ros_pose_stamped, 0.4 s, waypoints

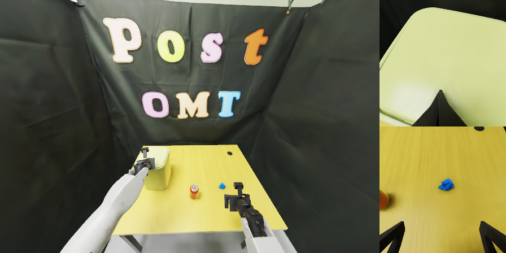R 476 -200 220, 77 0 -64, 0 -100 0, 90. L 648 335 305, 76 18 -62, 22 -98 0, 0. Base. Camera 151 58 894, 86 0 -52, 0 -100 1
right_pose: {position: {x: 0.4758, y: -0.2003, z: 0.2205}, orientation: {x: 0.904, y: 0.000, z: 0.427, w: 0.002}}
right_gripper: {position: 0.0896}
left_pose: {position: {x: 0.6484, y: 0.3351, z: 0.3047}, orientation: {x: -0.895, y: -0.099, z: -0.432, w: 0.050}}
left_gripper: {position: 0.0000}
base: {forward: 0.0000, left: 0.0000, turn_left: 0.000}

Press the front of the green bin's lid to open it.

right_pose: {position: {x: 0.4812, y: -0.2000, z: 0.2160}, orientation: {x: 0.908, y: 0.002, z: 0.420, w: 0.002}}
right_gripper: {position: 0.0894}
left_pose: {position: {x: 0.6436, y: 0.3331, z: 0.3086}, orientation: {x: -0.894, y: -0.097, z: -0.434, w: 0.049}}
left_gripper: {position: 0.0150}
base: {forward: -0.0001, left: 0.0000, turn_left: 0.000}
